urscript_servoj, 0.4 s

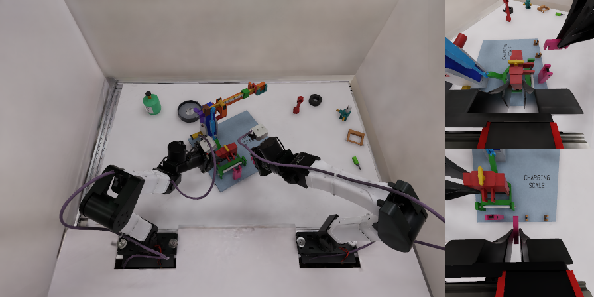R joints 47 74 48 -20 12 11, 251 -80 114, 61 35 -71, 51 -86 1, 12. L joints -26 87 25 44 33 11, 296 64 91, 48 -84 -26, -87 -49 -1, 24. Camera -169 41 950, 50 1 -87, -1 -100 -1
servoj([0.8149, 1.2985, 0.8300, -0.3455, 0.2111, 0.1988]) # right
rq_move(223) # right
servoj([-0.4541, 1.5106, 0.4288, 0.7682, 0.5761, 0.1855]) # left
rq_move(190) # left

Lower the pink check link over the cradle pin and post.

rq_move(255) # right
servoj([-0.4577, 1.5530, 0.4145, 0.8200, 0.5690, 0.1823]) # left
rq_move(255) # left
